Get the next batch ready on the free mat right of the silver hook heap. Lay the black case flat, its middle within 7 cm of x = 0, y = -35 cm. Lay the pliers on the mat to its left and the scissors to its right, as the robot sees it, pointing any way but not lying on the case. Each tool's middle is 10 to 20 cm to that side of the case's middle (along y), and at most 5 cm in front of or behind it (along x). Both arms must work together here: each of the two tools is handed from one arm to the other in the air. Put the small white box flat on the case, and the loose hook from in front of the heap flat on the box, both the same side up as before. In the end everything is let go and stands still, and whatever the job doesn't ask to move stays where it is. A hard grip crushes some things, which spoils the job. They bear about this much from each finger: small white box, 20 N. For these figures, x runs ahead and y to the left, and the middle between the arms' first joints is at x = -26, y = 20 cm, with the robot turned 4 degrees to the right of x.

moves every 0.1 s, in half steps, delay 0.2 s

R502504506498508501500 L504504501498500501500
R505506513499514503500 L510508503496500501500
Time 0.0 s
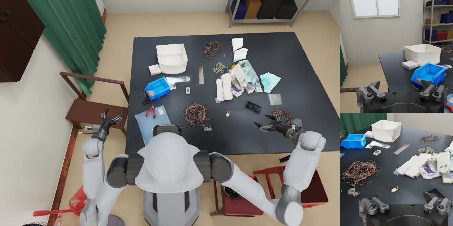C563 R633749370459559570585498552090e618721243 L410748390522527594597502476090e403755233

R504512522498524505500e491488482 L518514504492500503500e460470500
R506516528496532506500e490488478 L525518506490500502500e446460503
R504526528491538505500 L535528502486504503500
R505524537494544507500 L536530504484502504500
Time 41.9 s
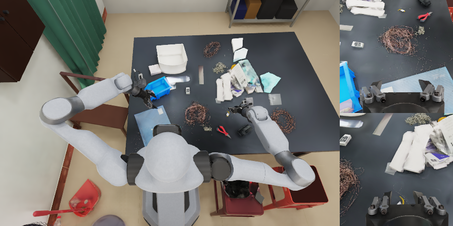C563 R604783410486579560597500523048e634702280 L475751400555584506510500401082e381654329

R386498556495508498500
R385504553491506499500
R388504554490508497500
R393500558492510496500e442464638
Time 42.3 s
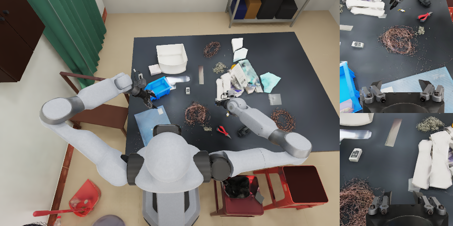C563 R580782422490581558599501515048e632690306 L475751400555584506510500401082e381654329

R390498559493508498500e430474630
R392498561491510499500
R393496562493510498500
R392496565493510498500
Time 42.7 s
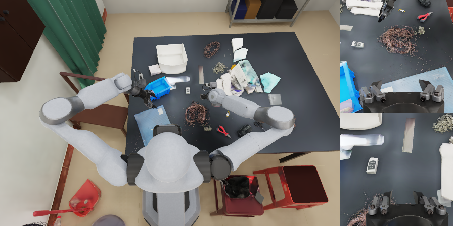C563 R554783435496585552600501506048e617681337 L475751400555584506510500401082e381654329

R409508561493508498500
R426516561496508499500
R460532549497506499500
R478538540
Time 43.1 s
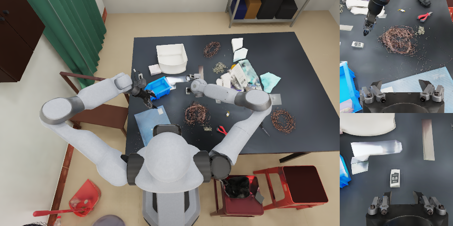C563 R536784445499588548600501501048e601680355 L475751400555584506510500401082e381654329

R496532525e485534516
R501522515e496528508
R500510506
hold
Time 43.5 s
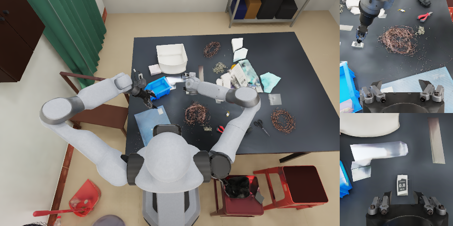C563 R532791452500588547600500499048e593685362 L475751400555584506510500401082e381654329

hold
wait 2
R498510507
R498520513500498500500
R501534519500496500500
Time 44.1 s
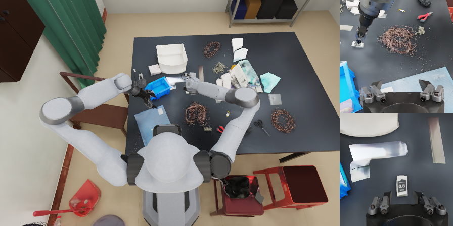C563 R532791453500588547600500499048e593687362 L475751400555584506510500401082e381654329

R504544524499496498500
R507542519
R504534518
R503522514
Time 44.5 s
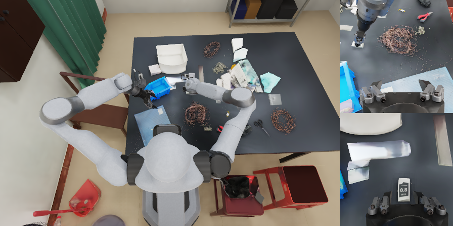C563 R531799457499588547600500502048e589690364 L475751400555584506510500401082e381654329

R503518508
R504512505
R503508503
R503504501
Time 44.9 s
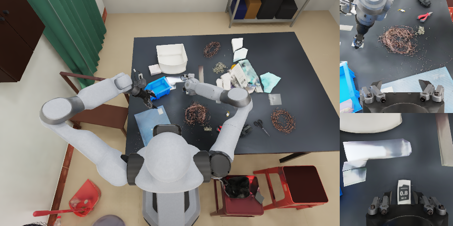C563 R531803459499588547600500502048e587693366 L475751400555584506510500401082e381654329

hold
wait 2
R500502500500500500495
R500500500500500500495
R500500500500500500492
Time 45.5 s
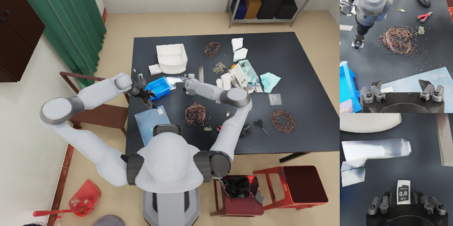C563 R532803459499588547600500502047e587693366 L475751400555584506510500401082e381654329

R500500500500500500492
R500500500500500500492
R500500500500500500492
R500500500500500500492
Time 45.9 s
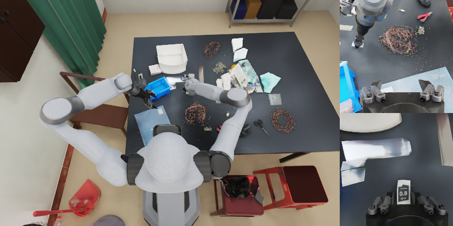C563 R531803459499588547600500502036e587693366 L475751400555584506510500401082e381654329

R500500500500500500492
R500500500500500500492
R500500500500500500492
R500500500500500500492
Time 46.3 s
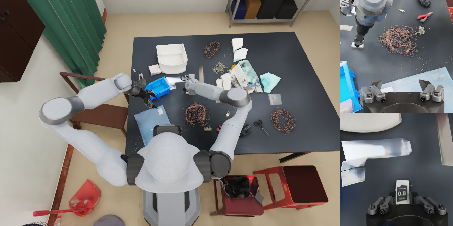C563 R532803459499588547600500502027e587693366 L475751400555584506510500401082e381654329

R500500500500500500492
R500500500500500500495
R500500500500500500495
R500500500500500500506
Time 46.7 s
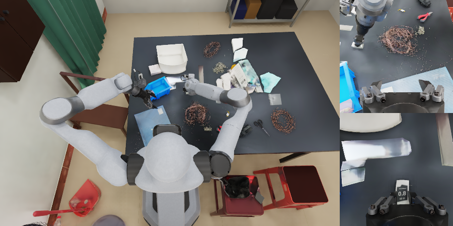C563 R532803459499588547600500502024e587693366 L475751400555584506510500401082e381654329

hold
hold
hold
R500480500
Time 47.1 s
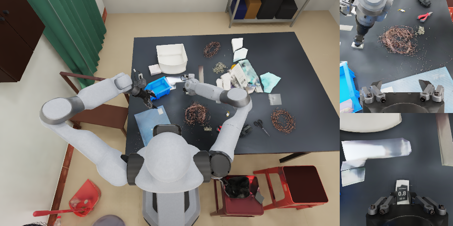C563 R532803459499588547600500502024e588692366 L475751400555584506510500401082e381654329

R500462500
R510432492
R521414482
R528428477
R528452473
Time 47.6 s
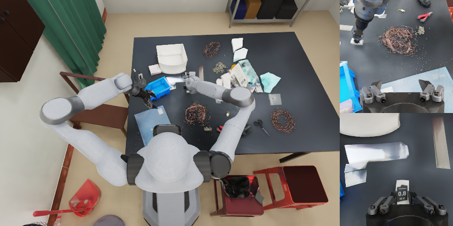C563 R534792457500588547600499501024e591688363 L475751400555584506510500401082e381654329

R522476473
R513482483
R503492490
R503498497
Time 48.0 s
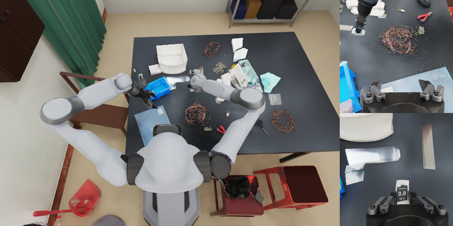C563 R539785453499588547600500502024e598683358 L475751400555584506510500401082e381654329

hold
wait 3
R514500486500502500500
R527500475500506500500
R550500456500510500500
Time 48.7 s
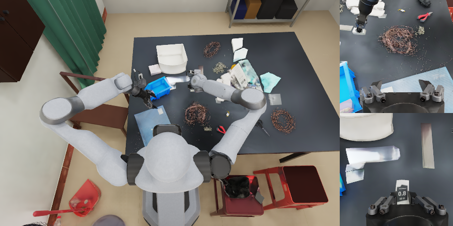C563 R540785452499588547600500501024e600682356 L475751400555584506510500401082e381654329

R560498442498514501500
R578500427498518501500
R583500419501518502500
R589502412500518500500
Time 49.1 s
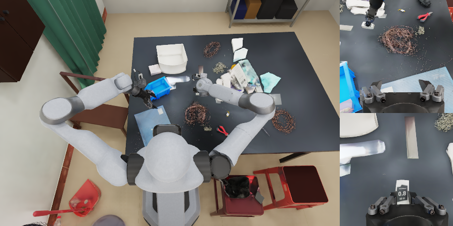C563 R551784443504588547600500492024e608682349 L475751400555584506510500401082e381654329

R587500411500518500500
R584498414501518502500
R586500415498520501500
R586500415498520501500
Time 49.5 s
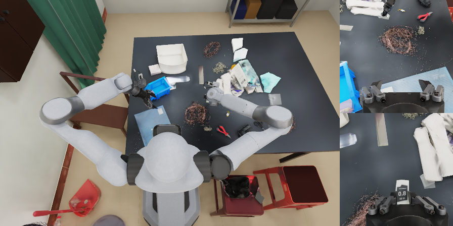C563 R573785423511588546597500476024e623685328 L475751400555584506510500401082e381654329

R587498417501520502500
R588500415501520502500
R586500415500518500500
R587500417500520500500
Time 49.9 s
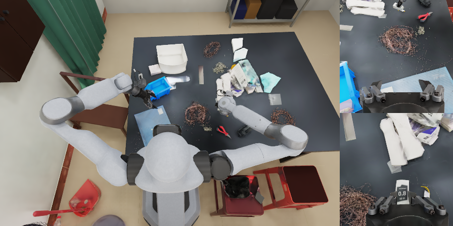C563 R593785405518588543592500462024e632692304 L475751400555584506510500401082e381654329

R587500417501520502500
R588498419501520502500
R590496420503522501500
R584498427502520499500
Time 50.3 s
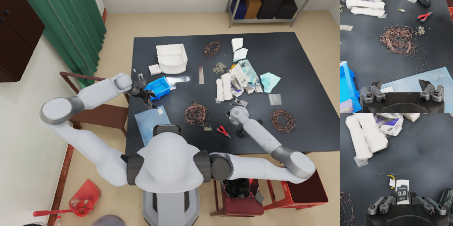C563 R612785387524589540586500449024e633703278 L475751400555584506510500401082e381654329

R578502429500518500500
R559522446500514500500
R546542462500510500500e489486464
R523552477e500472489
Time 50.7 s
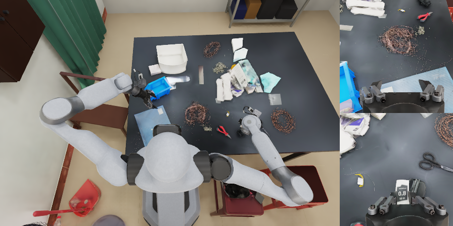C563 R628786374529588537579500439024e629710260 L475751400555584506510500401082e381654329

R514548486
R502538495
R503528497
R502518499
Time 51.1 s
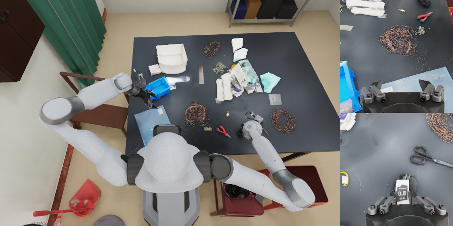C563 R631795371529588536578500437024e628708257 L475751400555584506510500401082e381654329

R502512499
R502506499
R502504499e503488503
R502504499e503488503
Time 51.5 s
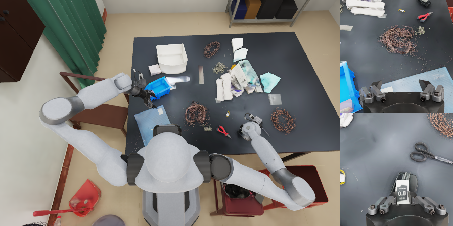C563 R631798371530588536578500437024e629707258 L475751400555584506510500401082e381654329

R502504499
R502504499
R502504499
R502504499
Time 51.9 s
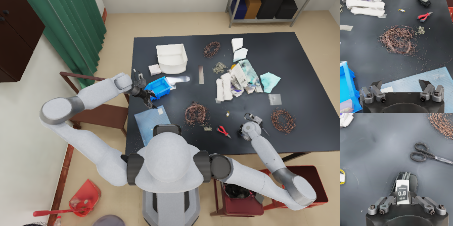C563 R631798371530588536578500437024e629706258 L475751400555584506510500401082e381654329

R502504499
R502504499500502500520
R502502499501502502520
R499500498500500500514
hold
R500494500
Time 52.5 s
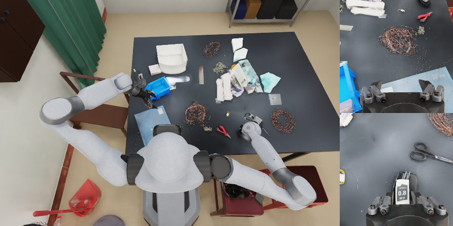C563 R631798371529588536578500437041e629706258 L475751400555584506510500401082e381654329

R501492502
R501476502
R498460501
R486448503502486499500e492488477
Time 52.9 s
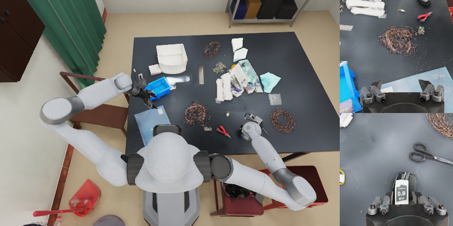C563 R631797370530589536578500437043e629706258 L475751400555584506510500401082e381654329

R475444503504472499500e488482466
R467462497503462497500
R461480497502456495500
R457494494502454495500e487466471
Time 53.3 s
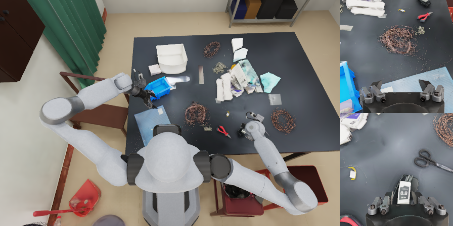C563 R627787370524588542588499452043e627703252 L475751400555584506510500401082e381654329

R457500494503454497500e492448479
R458504490501452496500
R459502492500452494500
R459502492501454496500e497458497
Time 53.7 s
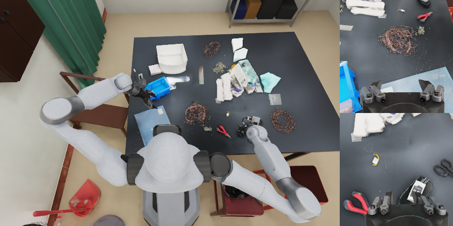C563 R619787370512586549598497482043e624698247 L475751400555584506510500401082e381654329

R459502492501454496500
R463502492500454494500
R462502495500454494500
R460502495498452494500
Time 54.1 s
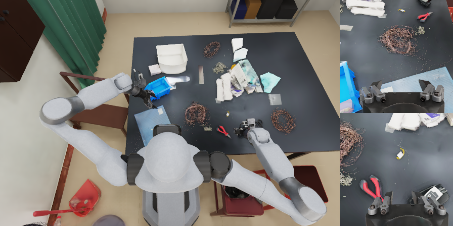C563 R608787368495586551597492523043e624690247 L475751400555584506510500401082e381654329

R460502495498452494500e507510514
R461500497497454492500e510520516
R458498501497454492500
R458498501495452493500
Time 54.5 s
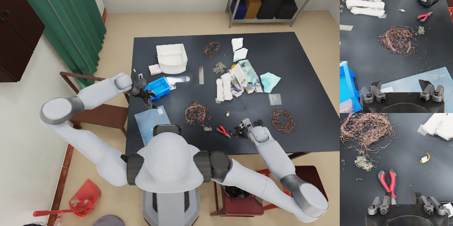C563 R600788366482588544582489556043e626689251 L475751400555584506510500401082e381654329

R461502497495454491500e517518536
R461502497494454489500e518528538
R456498501495454491500
R456498501492454490500
